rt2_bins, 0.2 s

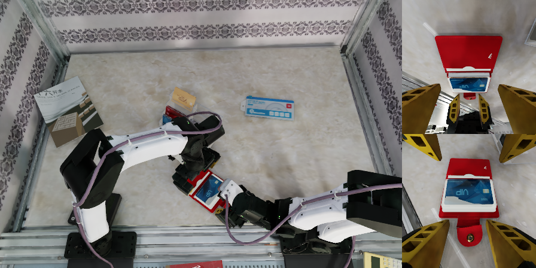R 118 -60 15, 46 56 -69, 78 -63 1, 60. L 186 17 57, -11 -13 -99, 76 -65 0, 92. Camera -159 -12 942, 49 2 -87, -1 -100 -4

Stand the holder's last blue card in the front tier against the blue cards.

0 129 127 128 127 127 128 113 129 129 128 129 128 130 0
